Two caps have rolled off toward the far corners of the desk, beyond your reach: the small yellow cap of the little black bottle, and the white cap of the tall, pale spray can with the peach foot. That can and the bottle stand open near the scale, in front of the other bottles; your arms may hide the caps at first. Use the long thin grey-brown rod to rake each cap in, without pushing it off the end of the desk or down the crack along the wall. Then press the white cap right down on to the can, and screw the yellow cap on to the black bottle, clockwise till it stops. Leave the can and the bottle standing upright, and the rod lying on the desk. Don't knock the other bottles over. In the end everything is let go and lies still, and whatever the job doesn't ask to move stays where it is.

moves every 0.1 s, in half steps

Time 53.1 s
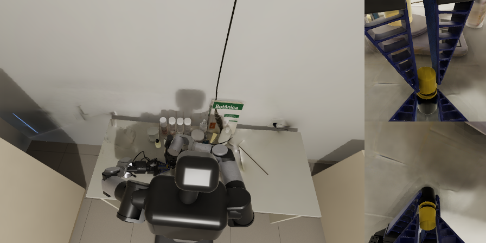C559 R480841366482598492539500408021e553752347 L484847367597525507507501400025e413772325

R500502498500538500490
R500502498500536500490
R500502498500536500490
R500502498500536502490
R500502498502536502490
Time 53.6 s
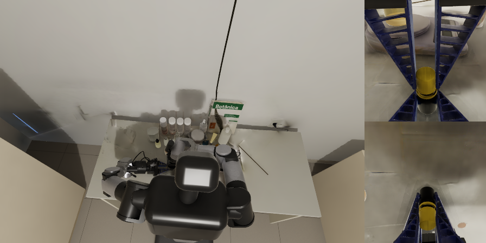C559 R480841366480598499504500400021e558753347 L484847367597525507507501400025e413772325

R502502498500536500490
R502502496500536500490
R502502498500536500490
R502502498500536500490
R502502498500538500490
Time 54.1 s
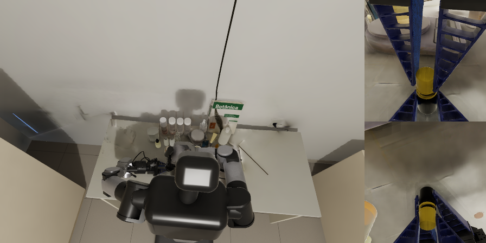C559 R480841366481598507468500405021e560754347 L484847367597525507507501400025e413772325

R502502498500536500490
R500504496500536500490
R500504496500536500490
R500502496500536500490
R500500498500536500490
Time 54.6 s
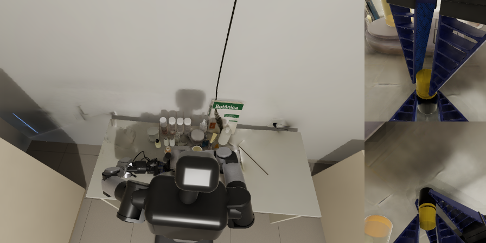C559 R480841367485598513438501422021e559757345 L484847367597524507507501400025e413772325

R500500498500536500490
R500502498500538500490
R500502498500538500490e488534477
R500502498498520500490e494528481
R498502496498506502490
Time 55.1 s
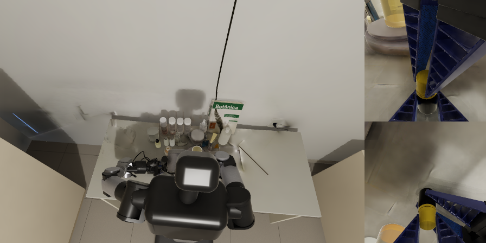C559 R481842366489598517419501441021e556763341 L484846366597524507507501400025e413772325

R500504498
R500504498
R500500500
hold
hold
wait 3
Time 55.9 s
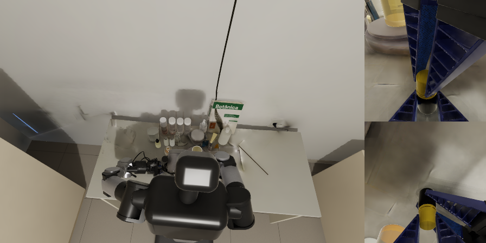C559 R481842367488598517419500442021e556763341 L484847366597524507507501400025e413772325

hold
hold
hold
R500500500500500500514
R500500500500500500511
R498500498500460500508
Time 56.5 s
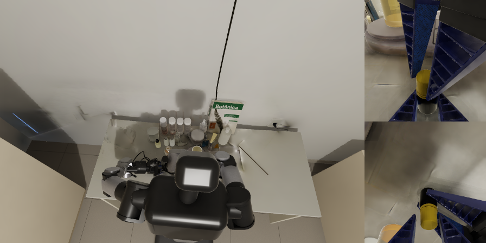C559 R481842366487598516423500436031e557762342 L484847366597524507507501400025e413772325

R496500496500418500500e527488509
R502498502500406500500e525484512
R500498500498408500500
R501498506500408500500
R501498506500408500500
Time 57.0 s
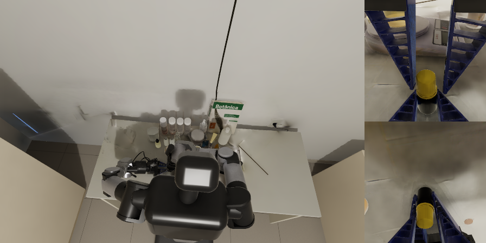C559 R480841365480598501498500400031e559757345 L484847366597524507507501400025e413772325

R502500504500406498500
R498500502500402500500
R498500504500440500500
R498498504500478500500
R500500500498498500470
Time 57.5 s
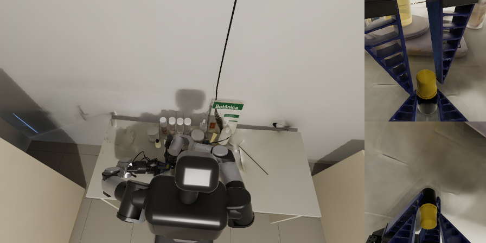C559 R481841366482598492547501412026e553754346 L484847366597524507507501400025e413772325

R498500496498500500470
R498500498498500500480
R498500498500500500480
R498500498500502500480
hold
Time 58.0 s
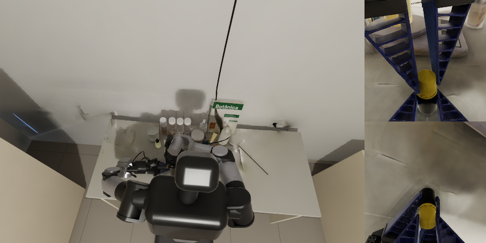C559 R481841366482598491546501411021e553754346 L484847366597524507507501400025e413772325

hold
hold
R498500498500516500490
R498504498500532500490
R500506498500536502490
R500506500500536500490
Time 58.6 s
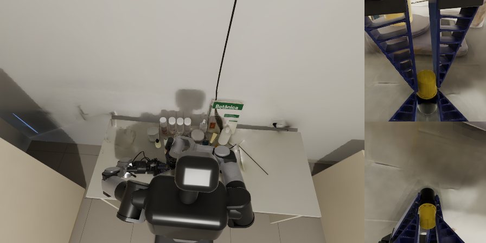C559 R480842366481598495525500403021e556755346 L484847367597525507507501400025e413772325

R500506498500538500490
R502506498500538500490
R502502498500536500490
R502500498500536500490
R502498498500538500490
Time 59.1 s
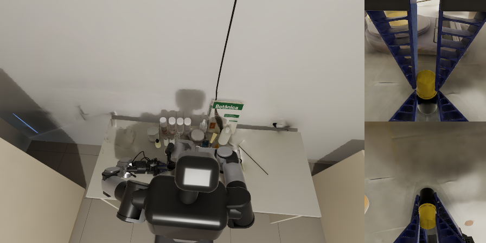C559 R480842366481598502490500401021e559756346 L484847367597525507507501400025e413772325

R502500498500538500490
R502502500500536500490
R500504500500536500490
R502504500500538500490
R502504498500538500490
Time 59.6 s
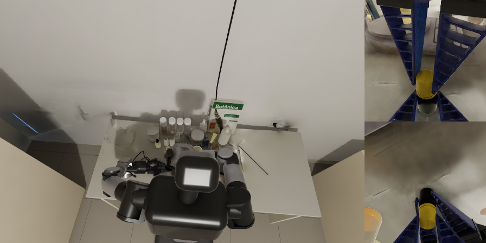C559 R480842366482598509456500410021e560759344 L484847367597525507507501400025e413772325

R502502498500538500490
R500500500500500500490
R500500500500500500490
R500500504500512500490
hold
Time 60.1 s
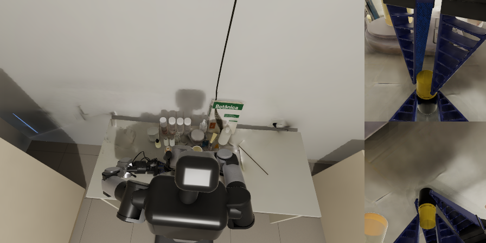C559 R480842366484598511447500415021e559760344 L484847366597525507507501400025e413772325

hold
hold
R500500502500506500490
R500500502500512500490
R500500502500522500490
R500500502500528500490
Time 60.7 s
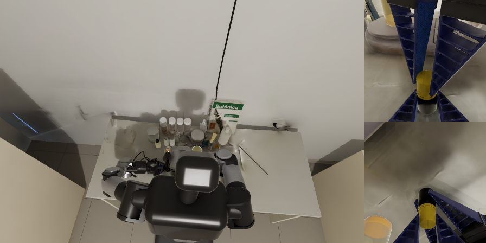C559 R480842366485598512438500422021e559760343 L484847366597525507507501400025e413772325

R500500502500520500490
R500500502500512500490
R500498502500508500514
R500494500500504500509
R500472500500500500516e505480514 L494500501500500500518
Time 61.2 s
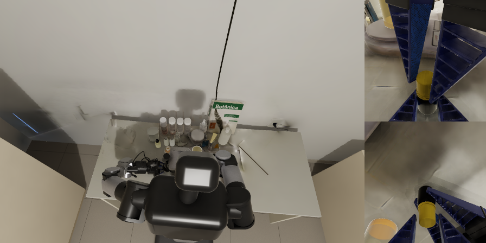C559 R480840366486598513432500427031e558760343 L485846366597524506507501400025e412772325

R500452500500500500509e508472517 L486500503500500502518
R502434504502500500506 L468492501500498502527
R500426500 L452482501500498502514
R500440502 L438478498498498502507
R500458502 L433472497
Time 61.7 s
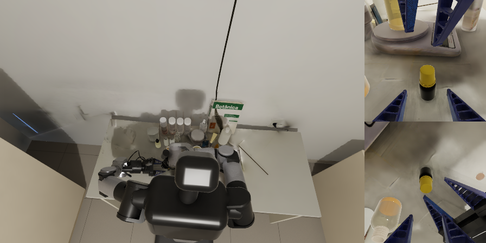C559 R480826366486598514432500427038e559754347 L475841366597523506506500400053e408769324

R502480502 L443480498
R500492502 L462488498
L482496500
L488502501
L494504503
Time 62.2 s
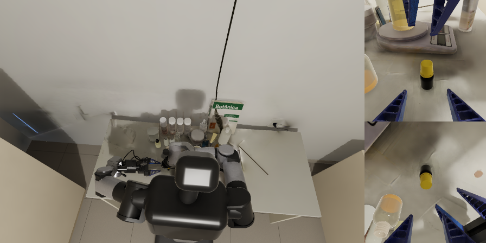C559 R480824366486598514432500427038e559753347 L470838365597523506507500400053e405766323

L494504503
L494504503
L494504503
L494504503
L496504500
L498502500
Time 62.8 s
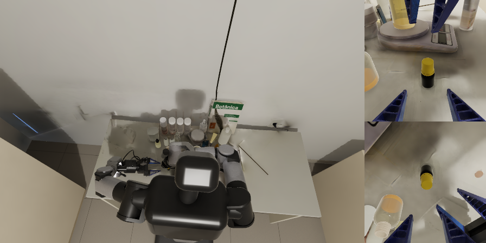C559 R480824366486598514432500427038e559753347 L469839365597524507507500400053e405766323

hold
hold
hold
hold
hold
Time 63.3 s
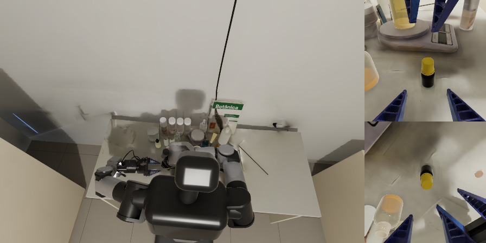C559 R480824366486598514432500427038e559753347 L469839365597524507507500400053e405766323

hold
hold
hold
hold
hold
